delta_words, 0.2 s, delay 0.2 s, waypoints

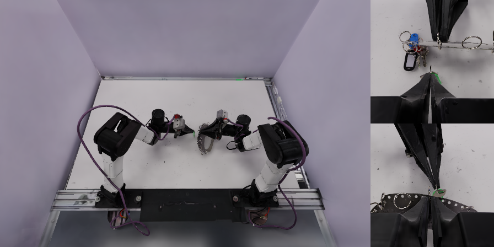R 92 753 411, -98 6 18, 18 6 98, 2. L 34 780 427, 99 13 3, 1 15 -99, 3. Camera 854, 0 86 52, 100 0 0

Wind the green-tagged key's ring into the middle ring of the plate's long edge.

R near 1 ccw 1 close 2 L right 4 up 16 near 1 tipnear 3 cw 1 tipright 10 close 3
